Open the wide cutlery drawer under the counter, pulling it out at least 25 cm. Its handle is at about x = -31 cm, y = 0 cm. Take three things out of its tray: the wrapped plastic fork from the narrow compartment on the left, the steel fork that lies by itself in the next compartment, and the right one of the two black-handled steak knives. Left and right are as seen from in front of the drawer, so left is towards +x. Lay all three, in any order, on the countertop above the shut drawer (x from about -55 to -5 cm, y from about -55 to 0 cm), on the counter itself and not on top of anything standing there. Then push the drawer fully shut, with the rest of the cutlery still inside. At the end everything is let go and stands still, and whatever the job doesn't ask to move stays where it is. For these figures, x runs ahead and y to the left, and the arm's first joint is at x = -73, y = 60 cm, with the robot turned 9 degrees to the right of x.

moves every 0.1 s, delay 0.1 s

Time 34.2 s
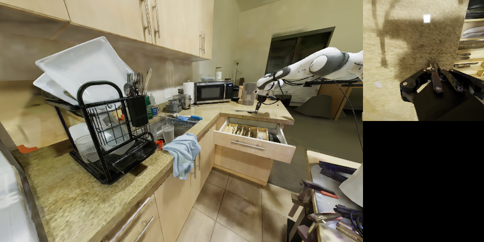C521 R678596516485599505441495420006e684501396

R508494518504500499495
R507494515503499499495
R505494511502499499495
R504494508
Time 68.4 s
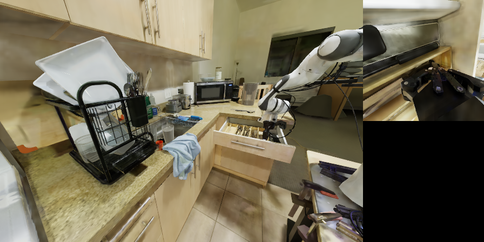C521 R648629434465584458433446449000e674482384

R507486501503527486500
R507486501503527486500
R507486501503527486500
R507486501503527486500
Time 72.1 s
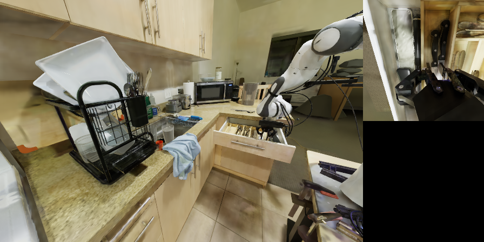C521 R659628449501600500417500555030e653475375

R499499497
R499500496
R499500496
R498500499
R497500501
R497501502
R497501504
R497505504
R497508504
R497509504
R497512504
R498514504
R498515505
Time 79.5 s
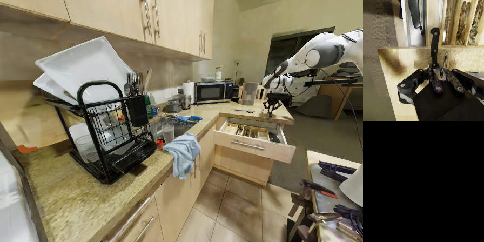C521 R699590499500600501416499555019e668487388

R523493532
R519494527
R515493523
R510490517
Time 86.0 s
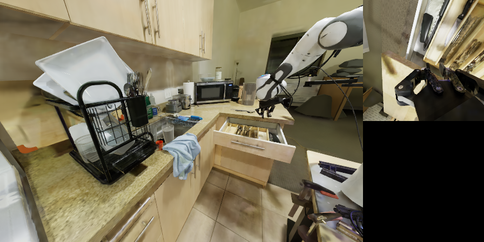C521 R671592473535593512407533517032e650469365

R469495469506493493500
R469494470506493493500
R470494471506492493500
R470494472507492493500
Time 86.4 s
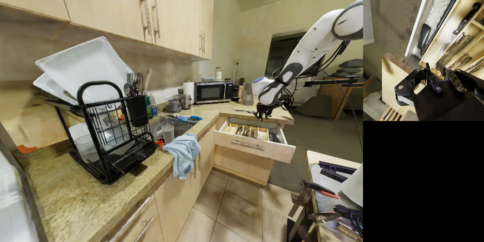C521 R661593462543588518410543508032e648465357

R470494472507493493500
R470494472506493493500
R470493473506494493500
R472491473505494492500
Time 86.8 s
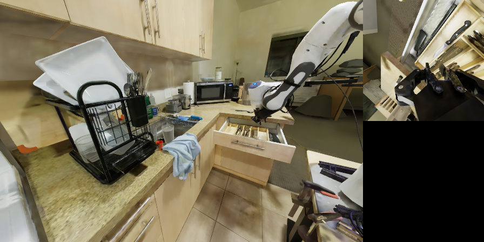C521 R650594451548584527413550498032e648462350

R472490473505494492500
R472490474506494491500
R472490474506495491500
R471490474506495491500
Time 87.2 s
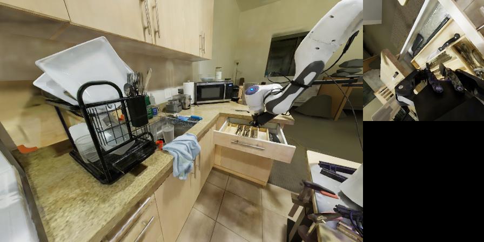C521 R640595441552578534419558490032e647461345

R470490475506494491500
R470490476506494491500
R470491476506494491500
R469491476506494491500
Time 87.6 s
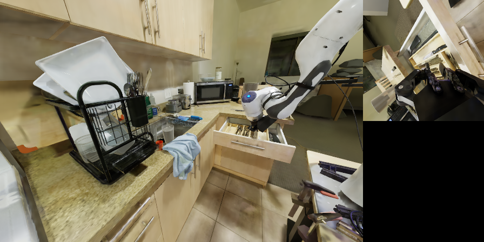C521 R630595430556572541427566483032e645460341

R469491476507494491500
R468495478507492490500
R468500479508491489500
R471503484508492489500
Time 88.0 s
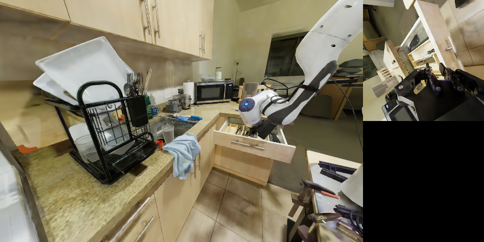C521 R620596419557566550436573476032e641461337

R472511488508490486500
R471518492509487484500
R471526498510485482500
R472530504510485483500
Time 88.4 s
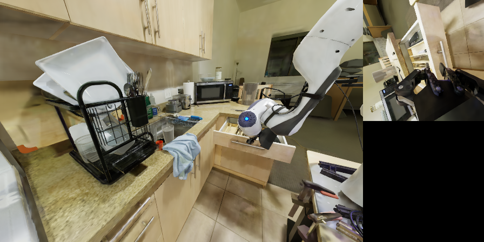C521 R614601411557556560451582469032e632465334

R477524509510490487500
R480522514509492489500
R482519516509493491500
R483516517508493492500
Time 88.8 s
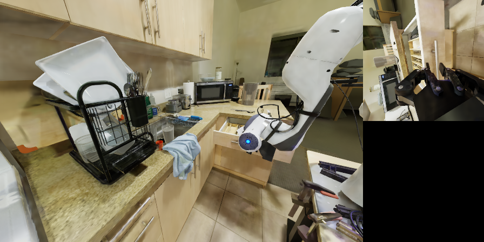C521 R610609409555546570467588467032e620472331

R484514515508494493500
R485511514507496495500
R486509513507497496500
R486507513507497497500
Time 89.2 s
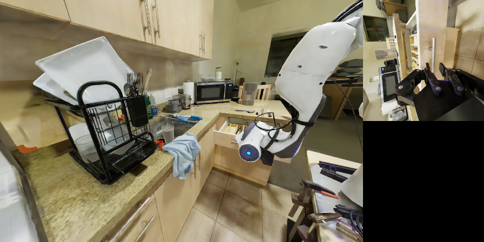C521 R609614410553541574476591466032e613478330

R487506512507497498500
R487507512507498498500
R487507511507498498500
R487505511507499499500
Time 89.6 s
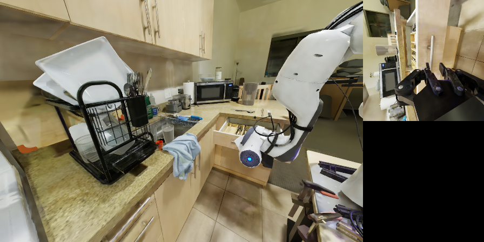C521 R608616410551538577481592466032e610481329

R488502511506500500500
R489500511506500501500
R490498511506501502500
R490497511506501502500
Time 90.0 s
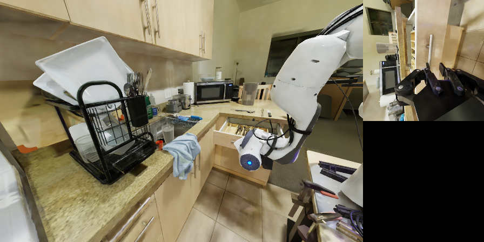C521 R607617410551537578484593467032e609483328

R490497511505501502500
R491499509504501502500
R495500507503501501500
R499501504
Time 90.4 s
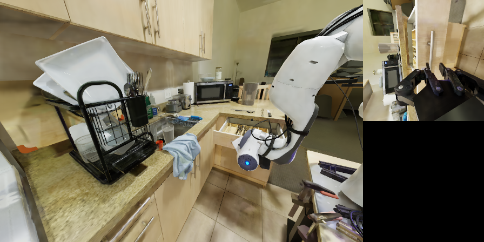C521 R605617412551535579482594471032e608484328

R501501502
hold
hold
hold
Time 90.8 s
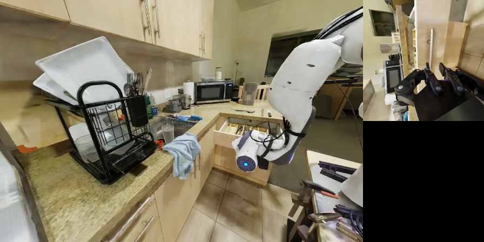C521 R604617413551533579482594472032e607485329

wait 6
R505502506
R509505513
R514508520
R516512525
R515515524
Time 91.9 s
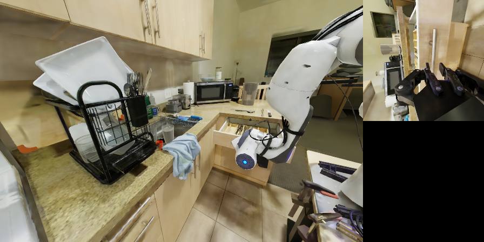C521 R608617417552533579482594473032e607486331

R514517521
R510516516
R506515513
R502513509
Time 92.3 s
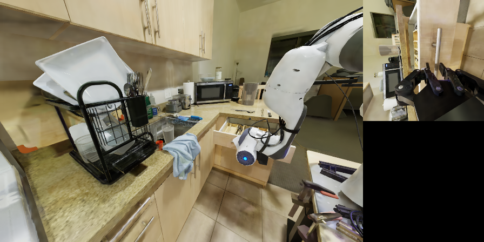C521 R612619423553533578482594472032e606487334

R500511508
R498510506
R498510505
R498510505
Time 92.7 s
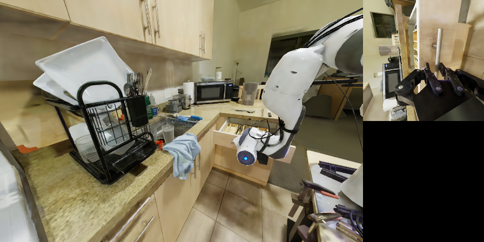C521 R613619424553533578482594472032e606488334

R497509505
R497509504499498501468
R497509504499498501468
R498508504500498501470
R499505503500499501480
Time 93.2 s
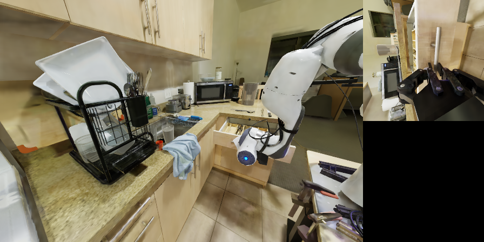C521 R612622424551535578481594471012e605488334

R500501504501499500489
R499500503500500500489
R498500502500500500489
R498501501
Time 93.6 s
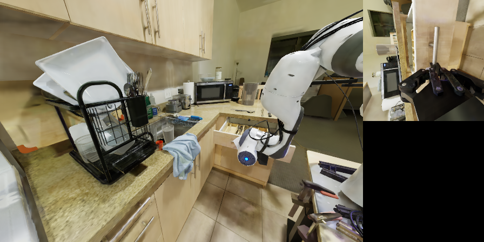C521 R613622425551534579482594471012e605489335

R498501500
R497501500
R497501500
R505500512
R513500523
R520500535
R526499544
R522500539
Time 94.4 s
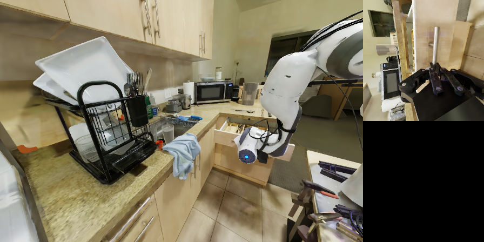C521 R617621431551534579482594471012e605490337

R522499539
R521499537
R515499527
R516499529
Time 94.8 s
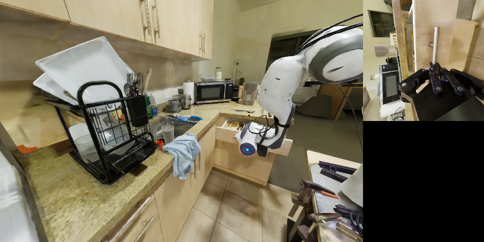C521 R625621443552534578482594471012e605492344

R517499531
R514499526
R517499531
R519499534
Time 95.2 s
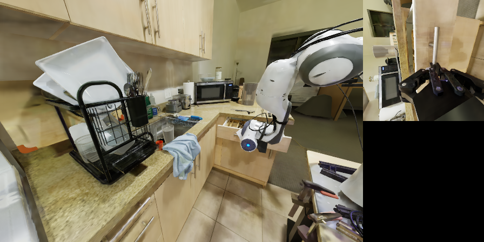C521 R631621452552534578482594471012e606494349

R516499529
R518499532
R519499535
R515499528
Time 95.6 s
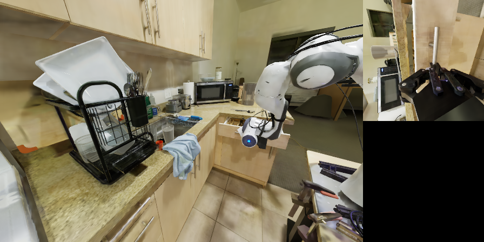C521 R637621461552534578482594471012e607496354

R517499532
R519499534
R515499528
R517499532
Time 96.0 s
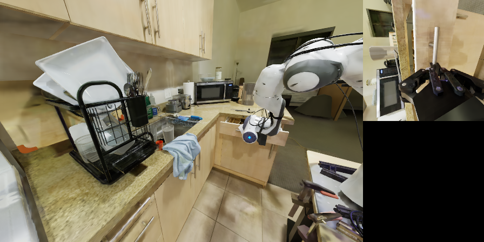C521 R643621471552534578482594471012e608499360

R519498534
R515499529
R517498532
R519498535
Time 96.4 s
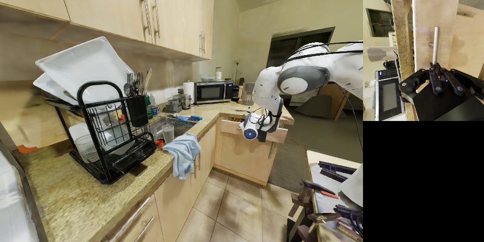C521 R649621480552534578482594471012e611502366

R515498529
R517498532
R519498535
R515498529
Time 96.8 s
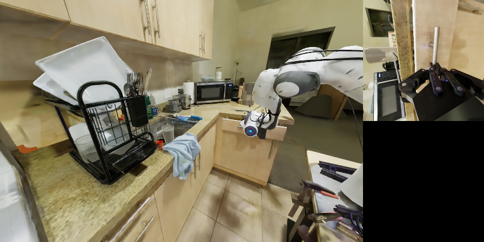C521 R655621489552534578482594471012e614505372

R517498532
R517498532
R514498528
R512498526
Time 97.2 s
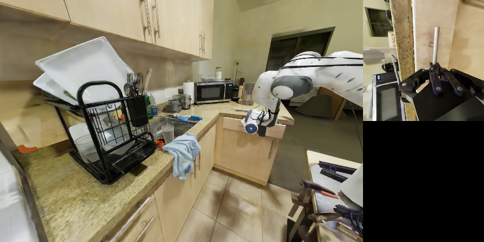C521 R661620498552534579481594471012e617508378

R510498522
R508498519
R504499514
R503499511
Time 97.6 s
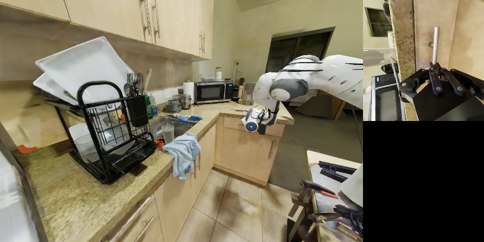C521 R665620504552534579481594471012e620510382

R502499509
R501499508
R501499508
R501499509
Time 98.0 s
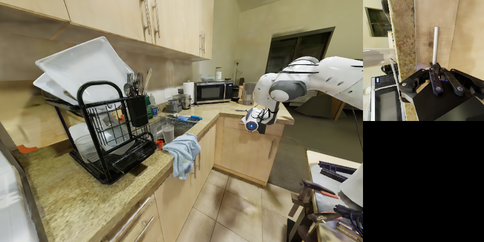C521 R666620507552534579481594472012e621511383

R502499509
R500499507
R500499507
R500499507
R500499507
R500499507
R500499507
R500499507
R500499507
R500499507
R500499507
R500499507
R500499507
R500499507
R500499507500499500517
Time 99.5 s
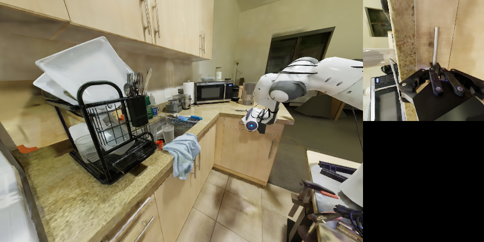C521 R667620507552534579481594472012e622512384

R500499507500499500517
R500499507500499500517
R501499504499500501509
hold
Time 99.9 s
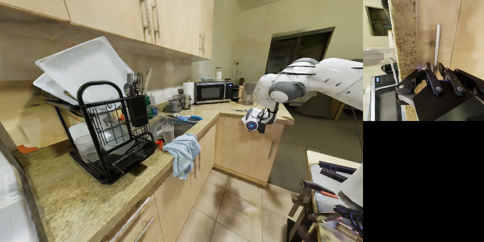C521 R667620509551533579482594472029e622513384

R499499499
R498499497
R498499497
R498499497
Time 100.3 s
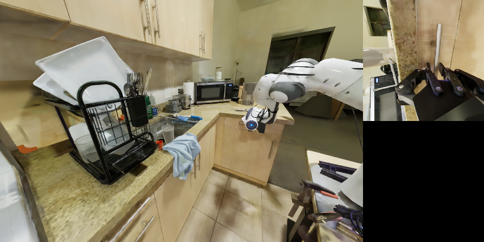C521 R667620510551534579481594471029e623513385

R499498497
R500497497
R495493489
R490490480
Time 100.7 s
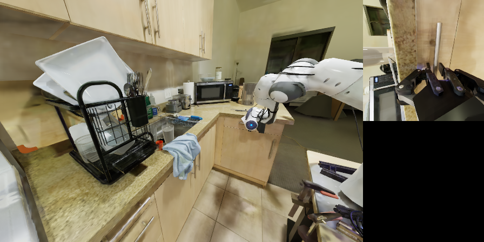C521 R666620510550535579482594471029e622512384

R484484469
R481479462
R485480466
R486474463502502498500
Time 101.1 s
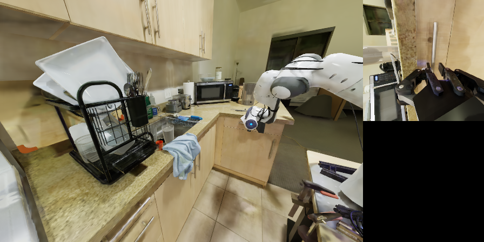C521 R660618503549537579480593469029e621506380

R487469460503502498500
R490468461503502497500
R491468463503503498500
R498475473502503498500
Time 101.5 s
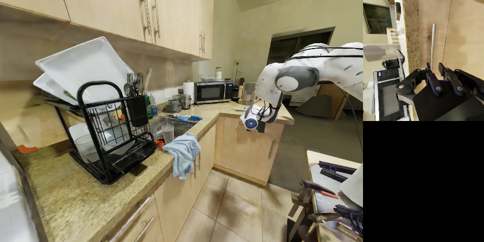C521 R653612495548537580481593469029e619499374

R505482481502504498500
R510487488502504498500
R512490493503504498500
R511492495503504498500
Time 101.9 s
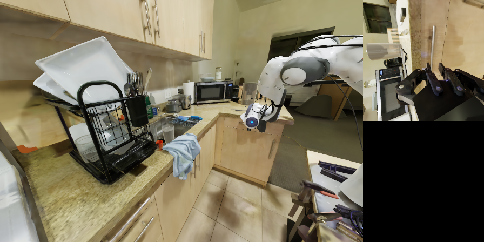C521 R652609491548538579480593468029e619494370

R510492496503503497500
R507493496503503498500
R503495497
R500497498
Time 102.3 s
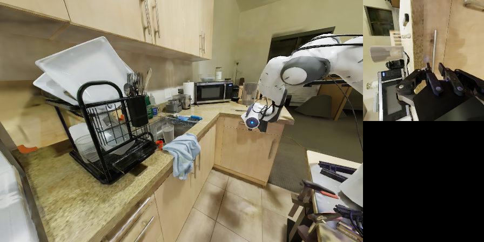C521 R655608490551535579481594471029e619494370

hold
hold
hold
hold
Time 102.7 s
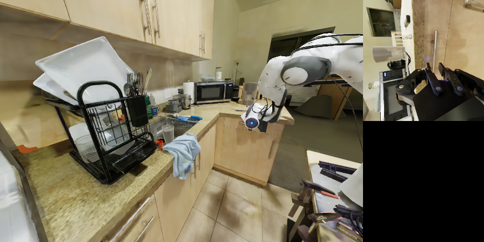C521 R654607490551534579482594472029e618494369

hold
hold
hold
hold
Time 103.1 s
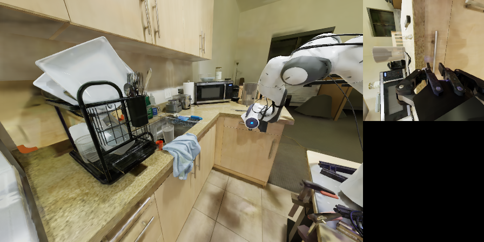C521 R655607490551534579482594472029e618494369

hold
hold
hold
hold
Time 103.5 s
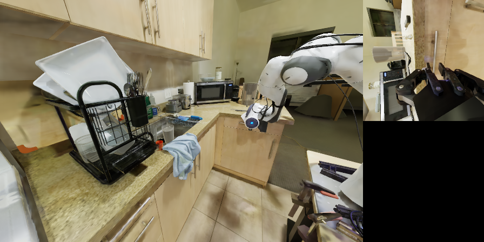C521 R655607490551534579482594472029e618494369

hold
hold
hold
hold
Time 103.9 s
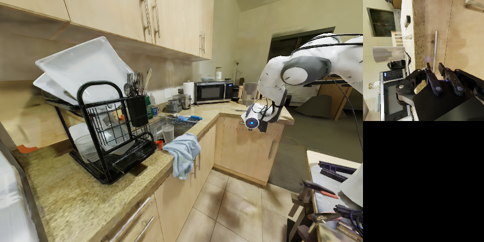C521 R655607490551534579482594472029e618494369

done
